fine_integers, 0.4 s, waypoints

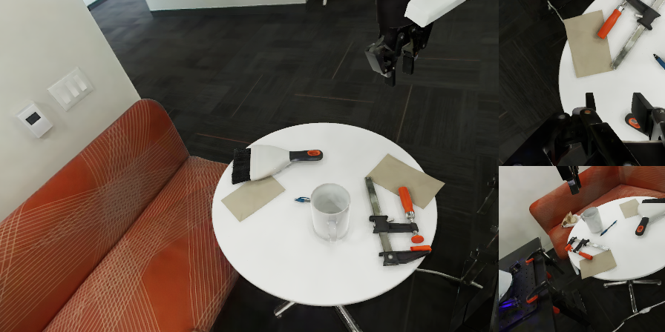R 459 -43 333, -12 -7 -99, 48 87 -12, 42. Camera 362 531 699, 49 -49 -72, -82 -53 -20
45877,-4254,33273,-7651,-29425,1453,4161

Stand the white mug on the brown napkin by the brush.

51511,7069,22951,-14486,-27022,1141,4249
